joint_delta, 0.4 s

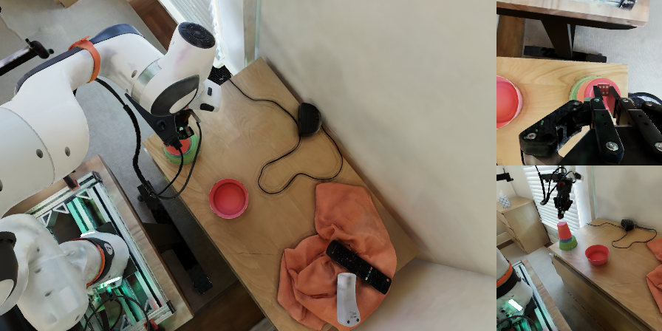R joints 5 -1 16 -131 6 106 10, 353 163 198, -45 -6 -89, -13 99 0, 14. Camera 408 -140 1065, 9 14 -99, 85 -53 0

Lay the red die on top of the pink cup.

R497518505519505489511486
